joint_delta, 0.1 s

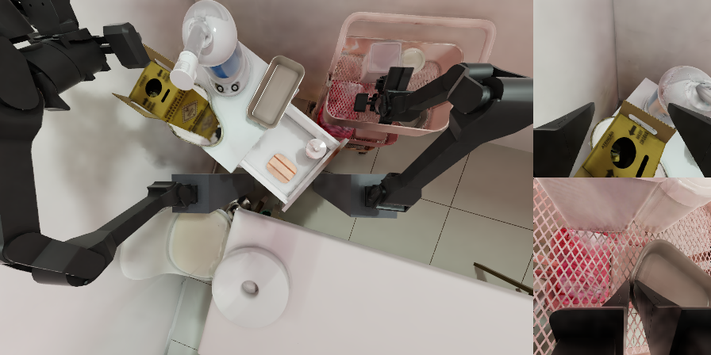R joints -5 125 37 25 15 -3, 341 -386 -121, 42 -29 -86, -16 -96 25, 5. L joints 0 70 73 -45 1 0, 347 308 274, 75 -1 -67, -2 -100 0, 85. Camera 75 -37 615, -3 11 -99, 0 -99 -11

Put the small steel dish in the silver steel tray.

R495372497378499494495
